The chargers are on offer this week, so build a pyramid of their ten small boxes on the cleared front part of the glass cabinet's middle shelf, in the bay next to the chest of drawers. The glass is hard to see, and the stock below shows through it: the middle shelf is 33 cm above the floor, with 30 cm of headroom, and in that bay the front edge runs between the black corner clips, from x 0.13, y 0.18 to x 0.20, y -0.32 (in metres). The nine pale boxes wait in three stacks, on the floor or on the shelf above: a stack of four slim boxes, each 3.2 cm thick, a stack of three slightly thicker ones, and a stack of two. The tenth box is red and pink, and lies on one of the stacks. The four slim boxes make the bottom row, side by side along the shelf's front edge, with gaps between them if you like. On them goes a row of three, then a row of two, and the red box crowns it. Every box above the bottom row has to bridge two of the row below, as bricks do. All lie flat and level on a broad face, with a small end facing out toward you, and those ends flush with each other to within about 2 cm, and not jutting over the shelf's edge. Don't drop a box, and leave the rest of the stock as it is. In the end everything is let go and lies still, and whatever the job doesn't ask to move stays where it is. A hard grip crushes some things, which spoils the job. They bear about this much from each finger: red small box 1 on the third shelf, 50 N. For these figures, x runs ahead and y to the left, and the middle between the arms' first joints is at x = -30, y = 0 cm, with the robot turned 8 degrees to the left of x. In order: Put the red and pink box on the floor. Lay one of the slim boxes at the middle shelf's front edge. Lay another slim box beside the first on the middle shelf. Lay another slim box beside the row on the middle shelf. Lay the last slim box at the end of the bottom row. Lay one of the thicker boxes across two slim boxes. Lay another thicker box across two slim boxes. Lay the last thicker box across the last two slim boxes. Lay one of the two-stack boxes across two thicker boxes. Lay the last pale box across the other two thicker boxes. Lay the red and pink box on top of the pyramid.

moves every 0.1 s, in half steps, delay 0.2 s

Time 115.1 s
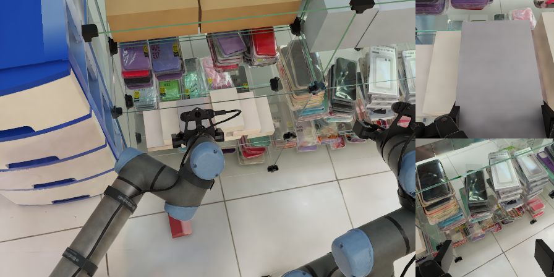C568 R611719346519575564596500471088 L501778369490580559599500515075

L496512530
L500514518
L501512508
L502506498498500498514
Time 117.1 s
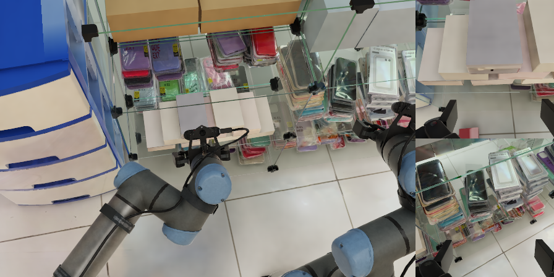C568 R611719346519575564596500471088 L504769350491580559599500515087

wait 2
L504508500
L512526503
L523556509504498502500
L533588512506498503500
L541616509507496505500
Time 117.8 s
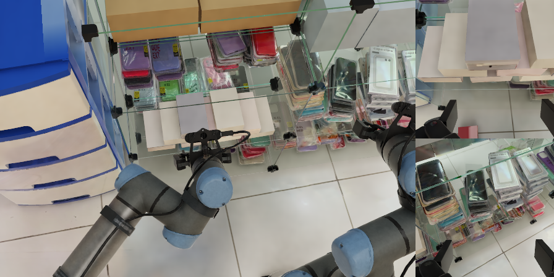C568 R611719346519575564596500471088 L505770350491580559599500516087

L546638504507498505500
L547658492509496505500
L541672479511496505500
L531682461511496505500
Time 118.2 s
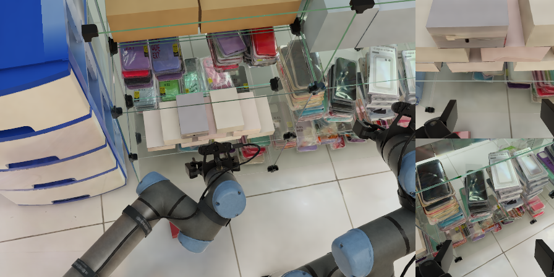C568 R611719346519575564596500471088 L512792351487577563598502517087

L519684446513496506500
L505682430514498504500
L488670416516498504500
L471656406516498504500
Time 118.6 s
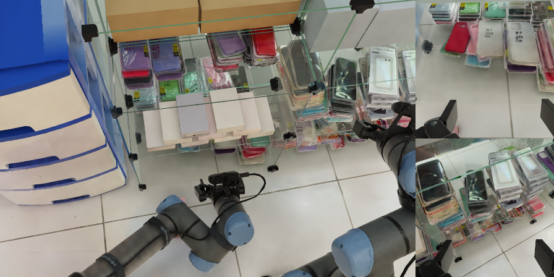C568 R611719346519575564596500471088 L517824344484571569598503520087

L456640400518498504500
L444620398518498502500
L434600399516498502500
L431576407514498500500
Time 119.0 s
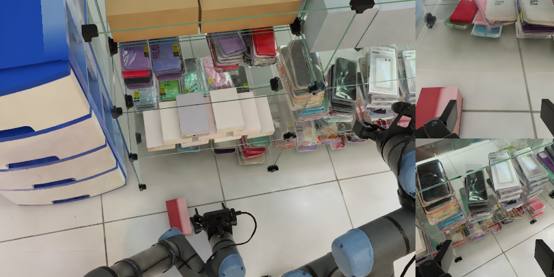C568 R611719346519575564596500471088 L512852327481563576598503522087

L430558417514500500500
L434540429512500499500
L443528441510500501500
L457516456508500501500
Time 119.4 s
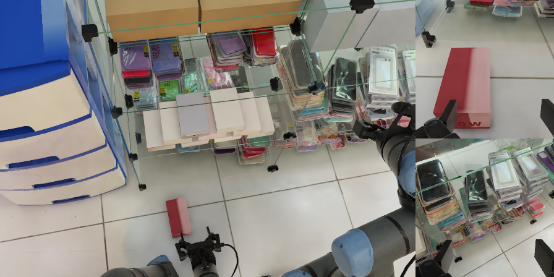C568 R611719346519575564596500471088 L500865311481555581597501522087

L473510474
L487504490
L496502498
hold
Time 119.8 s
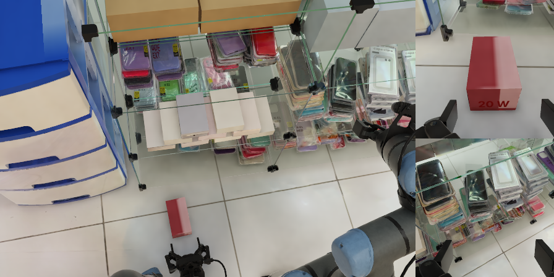C568 R611719346519575564596500471088 L492868303481551584597500522087

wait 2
L498512502
L498524504
L497532510
L497530512500502500500
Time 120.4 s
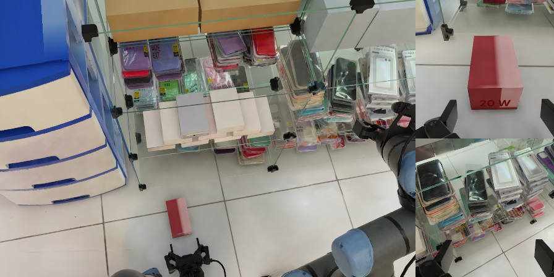C568 R611719346519575564596500471088 L492869303481551584597500522087

L496524520
L495520524
L492512529
L494506532
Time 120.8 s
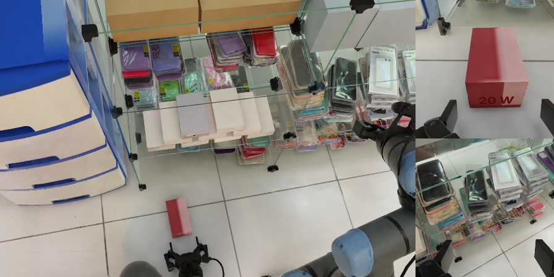C568 R611719346519575564596500471088 L491874306481551584598500522087

L494500532
L494500532502500500500
L494500532
L492500533
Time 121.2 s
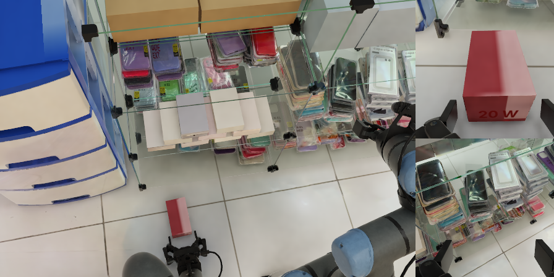C568 R611719346519575564596500471088 L490875312481551584598500522087

L494500530502500500492
L495500526502500500492
L498502516500500500468
L499500512500500500476
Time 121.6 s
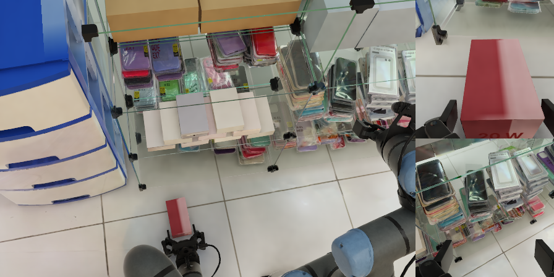C568 R611719346519575564596500471088 L489875317481550585598500522083

L500498504500500500477
L500492502500500500491
L502480500500500500491
L504468502500500500491
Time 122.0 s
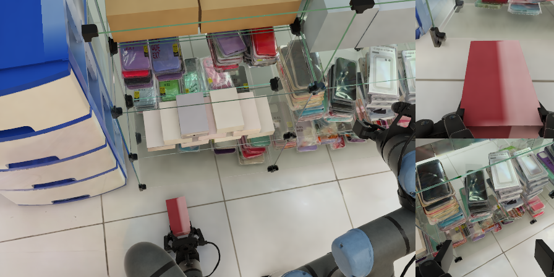C568 R611719346519575564596500471088 L488875319481550585598500522065

L510444503
L514424504
L525396507
L533380510502502498490
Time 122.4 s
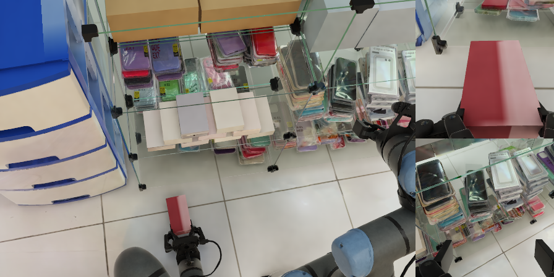C568 R611719346519575564596500471088 L489868319481550584598501522065

L541370513
L541372513
L544372516500502500490
L544372516502504500490
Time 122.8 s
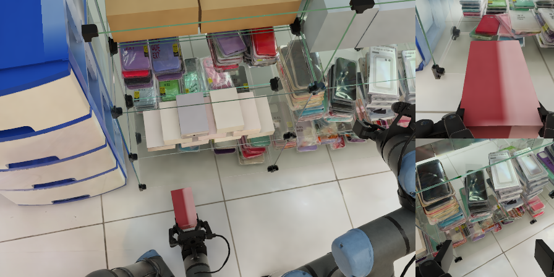C568 R611719346519575564596500471088 L495847321482550585598500521065

L544372518
L542374519
L542372521500502498490
L542372521
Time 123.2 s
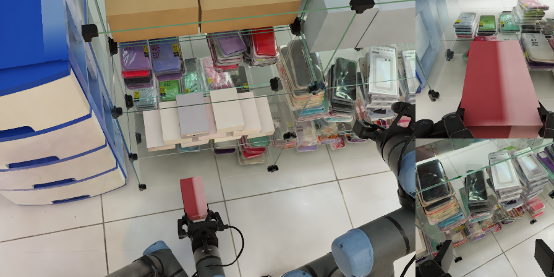C568 R611719346519575564596500471088 L503825324483549585598501519065

L540372521
L537372523502502500490
L535372526
L533372530502504500490
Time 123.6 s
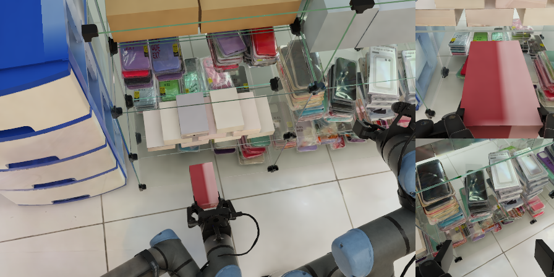C568 R611719346519575564596500471088 L510802328484550585598500518065

L528372536
L523374541
L515378554
L508386563500502500490
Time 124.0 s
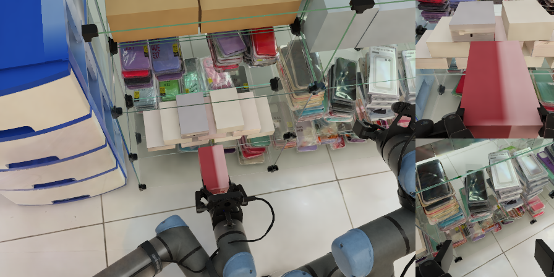C568 R611719346519575564596500471088 L516779334486549586599500516065

L500414564
L497438558
L496472536
L498488516
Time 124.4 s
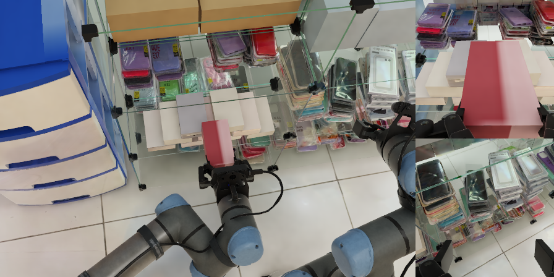C568 R611719346519575564596500471088 L518760344486549586599500515065

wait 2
L499502510
L497506522
L496508530
L496508532
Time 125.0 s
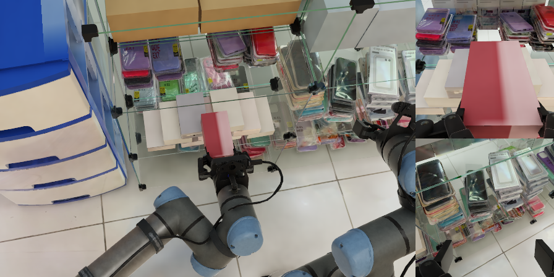C568 R611719346519575564596500471088 L517758348486549586599500515065

L496506530
L494506532
L494504530
L494504532
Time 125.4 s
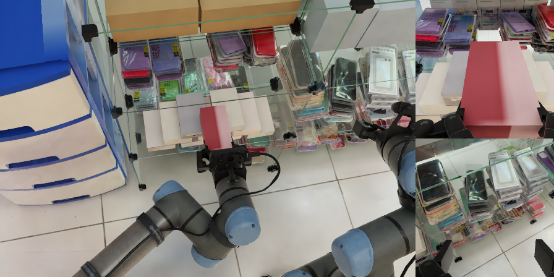C568 R611719346519575564596500471088 L516760354486549586599500515065

L496504530
L496506532
L496506530
L496504532
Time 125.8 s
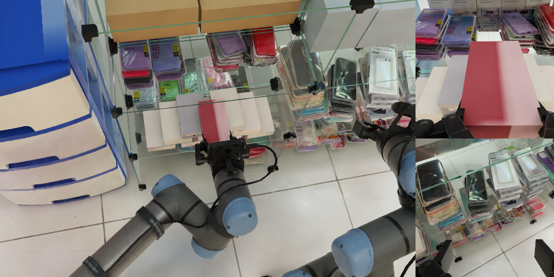C568 R611719346519575564596500471088 L515761359486549586599500515065

L496504532
L496504532
L496504530
L496504530
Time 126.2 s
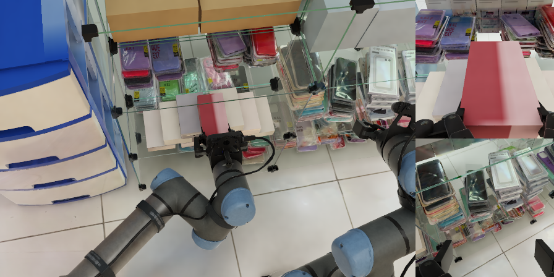C568 R611719346519575564596500471088 L515762365486549586599500515065

L494504532
L494504532
L496504532
L496506530
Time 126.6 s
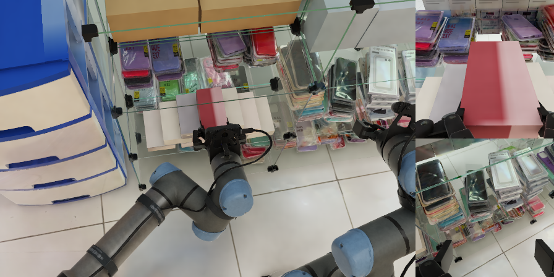C568 R611719346519575564596500471088 L514763370486549586599500515065

L497510528
L495514526
L498512516
L499510508
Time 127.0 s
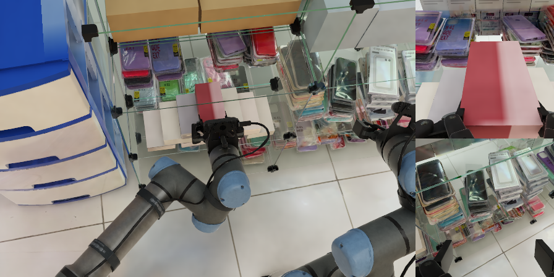C568 R611719346519575564596500471088 L513765376486549586599500515065

L500506498498500500523
L500504496498500500523
L504492482498500500523
L506476468500500498512
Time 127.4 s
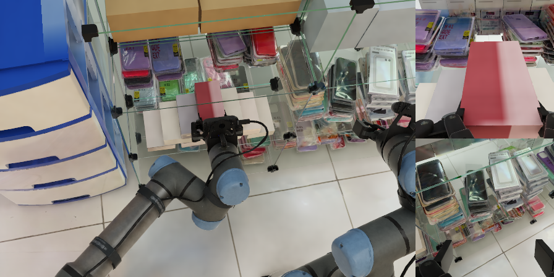C568 R611719346519575564596500471088 L513767377486549586599500516070

L509460445
L508450433
L513442415
L513438409
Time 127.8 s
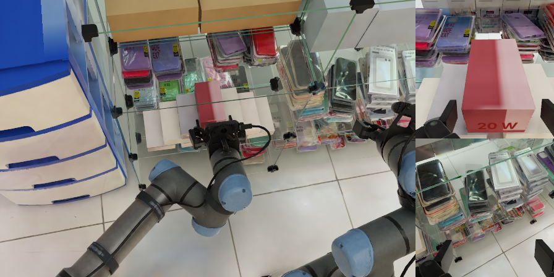C568 R611719346519575564596500471088 L514763371487550586599500516088

L512442417
L511450431
L505472462
L502486482
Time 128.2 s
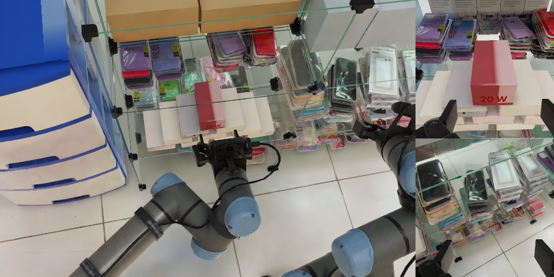C568 R611719346519575564596500471088 L516753355487550586599500516088

L498496500
hold
hold
hold
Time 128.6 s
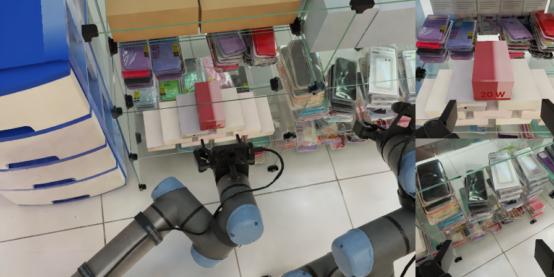C568 R611719346519575564596500471088 L517751352487550586599500516088

hold
hold
hold
hold
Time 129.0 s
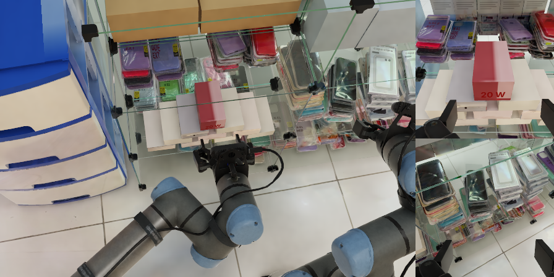C568 R611719346519575564596500471088 L517751352487550586599500516088

hold
hold
hold
hold
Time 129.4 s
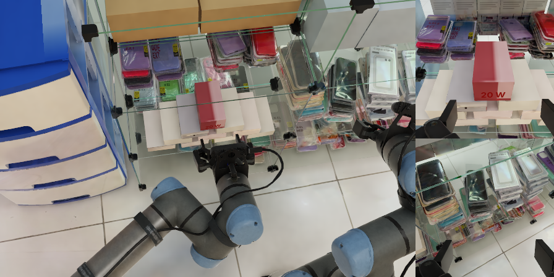C568 R611719346519575564596500471088 L517751352487550586599500516088

hold
hold
hold
hold
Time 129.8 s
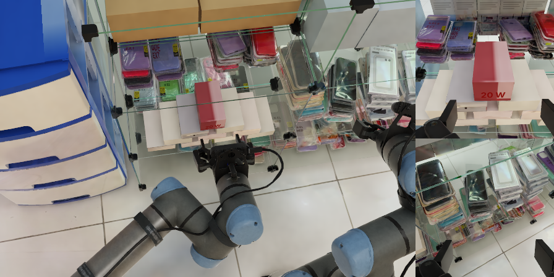C568 R611719346519575564596500471088 L517751352487550586599500516088

done
